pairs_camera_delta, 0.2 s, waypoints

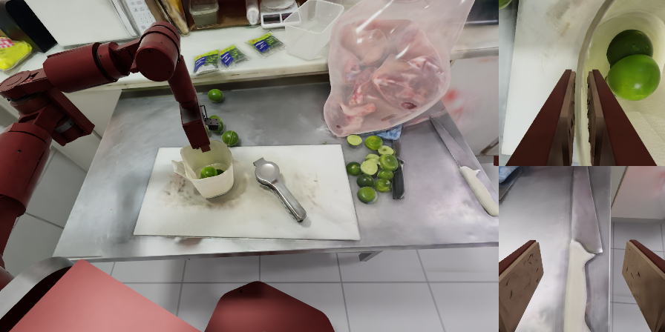R 595 -14 534, 3 -12 99, 99 -10 -4, 49. L -121 -55 649, 12 62 78, 26 74 -62, 5. Base. Head 25 58. Camera 611, -9 -54 -84

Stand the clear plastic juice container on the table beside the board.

R: position x=+0 y=+0 z=+0 rotation rx=+0.0 ry=+0.1 rz=-0.1 grip=-1 | L: position x=-1 y=-2 z=-4 grip=-5 | base forward=+0 left=+0 turn_left=+0.0 | head pan=+0.0 tilt=-0.1
